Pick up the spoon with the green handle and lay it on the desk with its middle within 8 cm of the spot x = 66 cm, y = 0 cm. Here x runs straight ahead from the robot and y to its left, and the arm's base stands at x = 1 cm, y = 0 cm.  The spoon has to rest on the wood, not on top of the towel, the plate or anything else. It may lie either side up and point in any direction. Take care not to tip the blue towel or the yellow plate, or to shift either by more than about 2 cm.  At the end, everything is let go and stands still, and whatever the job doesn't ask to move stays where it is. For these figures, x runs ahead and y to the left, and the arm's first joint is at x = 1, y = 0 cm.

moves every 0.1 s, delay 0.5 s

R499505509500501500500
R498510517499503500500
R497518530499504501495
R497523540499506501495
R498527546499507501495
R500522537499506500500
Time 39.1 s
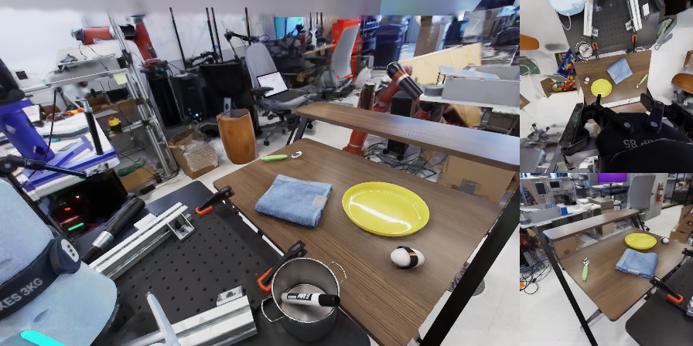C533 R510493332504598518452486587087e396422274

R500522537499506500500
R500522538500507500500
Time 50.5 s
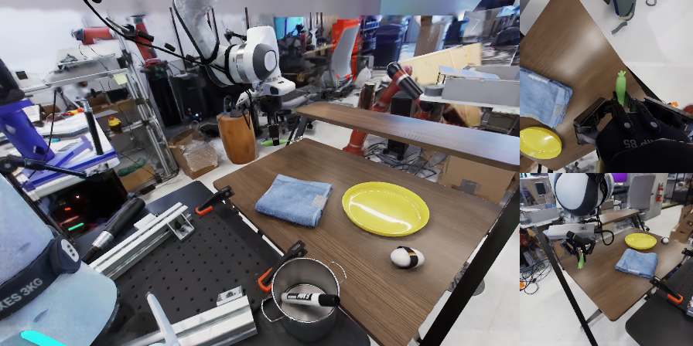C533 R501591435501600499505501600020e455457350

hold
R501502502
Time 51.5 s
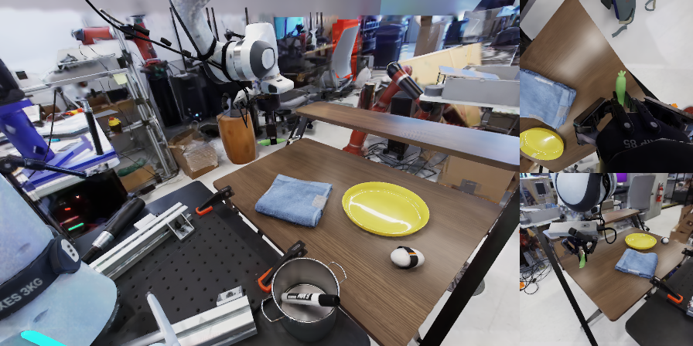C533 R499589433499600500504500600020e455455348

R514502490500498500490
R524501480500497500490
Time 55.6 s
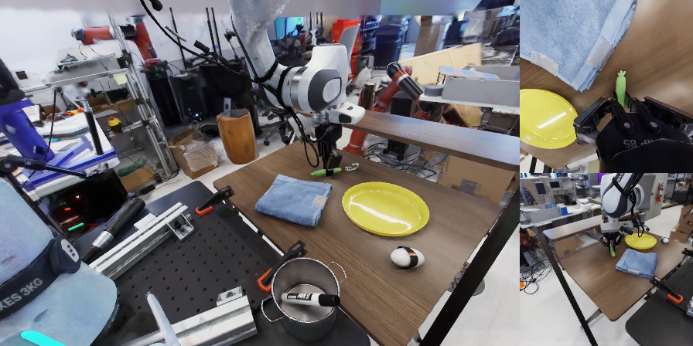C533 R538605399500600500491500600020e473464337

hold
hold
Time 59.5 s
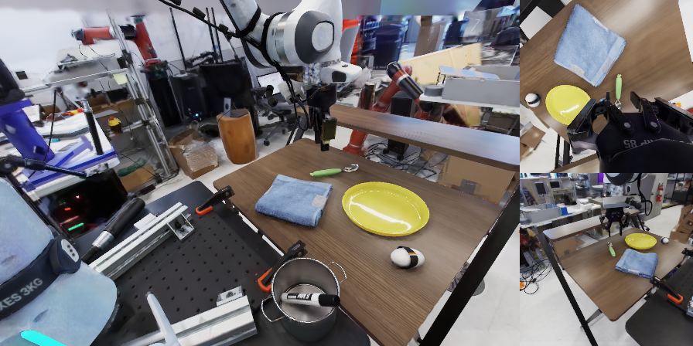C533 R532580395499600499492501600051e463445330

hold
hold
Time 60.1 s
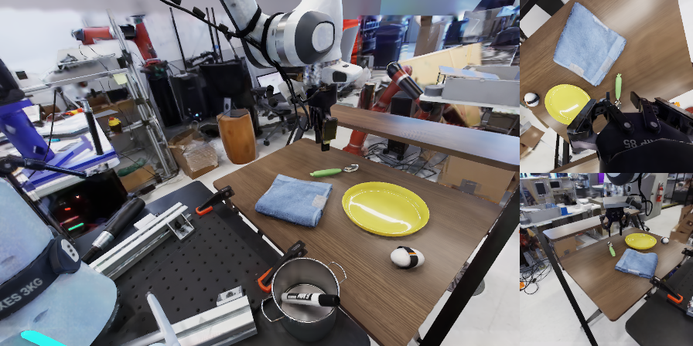C533 R533580395500600500491500600051e463445330

hold
hold
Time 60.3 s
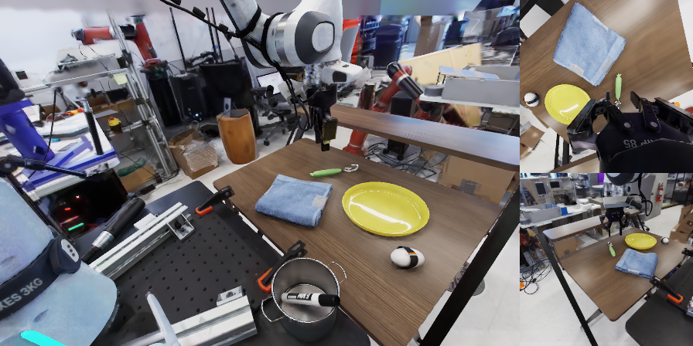C533 R533580395500600500491500600051e463445330

hold
hold
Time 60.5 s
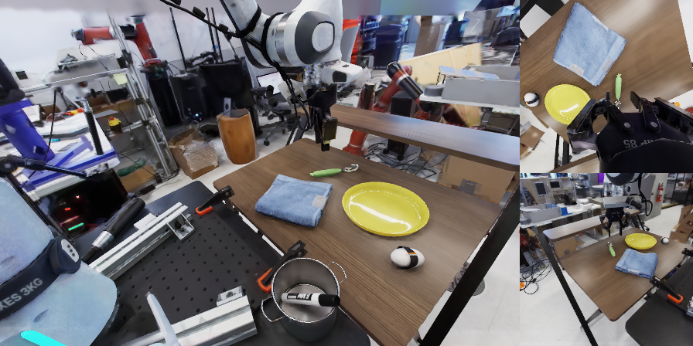C533 R533580395500600500491500600051e463445330

hold
hold
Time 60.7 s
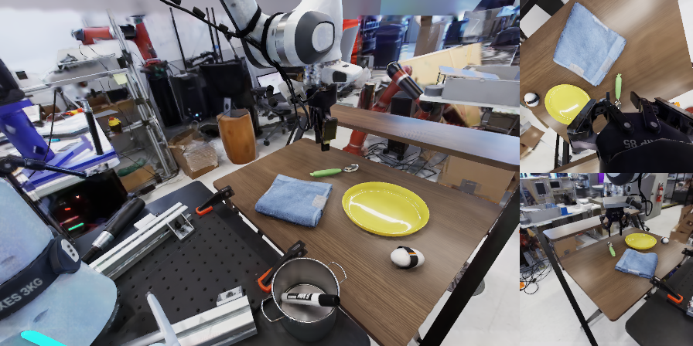C533 R533580395500600500491500600051e463445330

done
